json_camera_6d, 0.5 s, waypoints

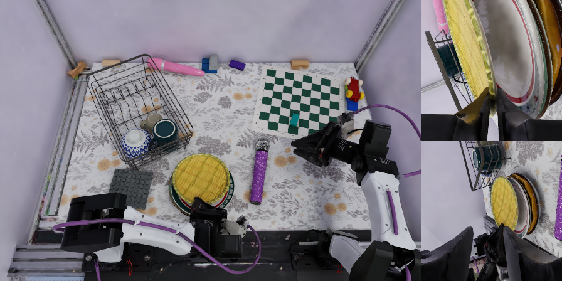R 244 15 872, -74 -33 59, 34 58 74, 36. L -35 183 927, 10 -47 88, -7 88 48, 6. Camera 979, 1 -50 -87
{"right": {"position": [0.244, 0.015, 0.872], "rotation": [0.586, -0.748, 0.311, 0.340, 0.575, 0.744], "gripper": 0.036}, "left": {"position": [-0.035, 0.183, 0.927], "rotation": [0.993, 0.106, -0.055, -0.067, 0.877, 0.476], "gripper": 0.006}}

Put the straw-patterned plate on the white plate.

{"right": {"position": [0.244, 0.016, 0.872], "rotation": [0.586, -0.748, 0.311, 0.340, 0.575, 0.744], "gripper": 0.036}, "left": {"position": [-0.036, 0.195, 0.942], "rotation": [0.993, 0.100, -0.064, -0.059, 0.880, 0.471], "gripper": 0.018}}
